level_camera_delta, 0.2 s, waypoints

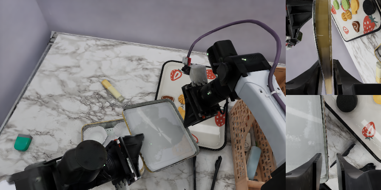R 135 603 296, -49 87 7, 80 42 42, 24. L -10 549 210, 78 46 42, -46 88 -10, 12. Camera 752, 0 84 54, 100 0 0

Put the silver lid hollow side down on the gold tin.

R510483498500500500504 L501495500501501498488
